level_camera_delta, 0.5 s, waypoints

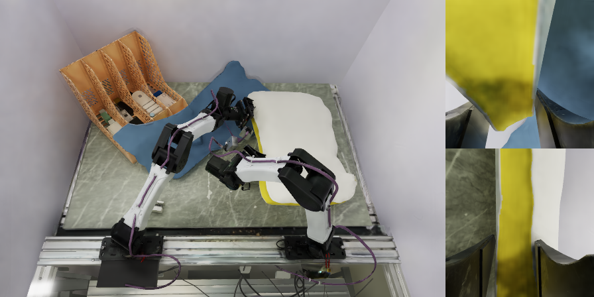R 182 872 484, 52 34 78, 46 -89 8, 46. L 165 888 744, 91 34 24, -33 94 -8, 50. Camera 963, 3 85 52, 100 -4 0

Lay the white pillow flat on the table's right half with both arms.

R526513489497501476468 L510514497498497498458
